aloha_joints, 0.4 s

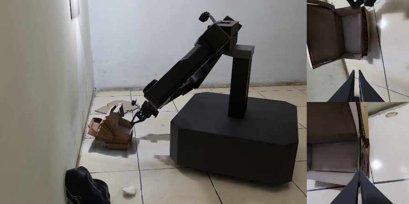R joints -31 4 63 -46 -56 -11 9, 511 29 105, 65 43 -63, 35 -90 -25, 3. L joints 41 -39 -93 100 4 11 -62, 393 157 203, 65 3 -76, -75 -15 -65, 7. Camera -285 1665 903, 35 -87 -34, -93 -37 0
[0.713, -0.680, -1.626, 1.737, 0.065, 0.188, -1.083, 0.07, -0.542, 0.064, 1.097, -0.809, -0.971, -0.191, 0.152, 0.03]

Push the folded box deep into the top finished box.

[0.713, -0.680, -1.626, 1.737, 0.065, 0.188, -1.083, 0.09, -0.502, 0.048, 1.086, -0.861, -0.973, -0.263, 0.140, 0.02]
